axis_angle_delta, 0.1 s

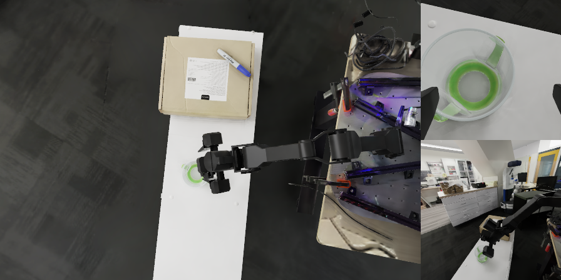R 534 160 104, 57 19 -80, 33 -94 2, 85. Camera 508 179 1530, 1 -7 -100, -98 -17 0

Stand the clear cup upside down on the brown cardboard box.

position: -0.9 0.6 0.1; rotation: 0.08 -0.99 -0.14 6.2; gripper: 8.6
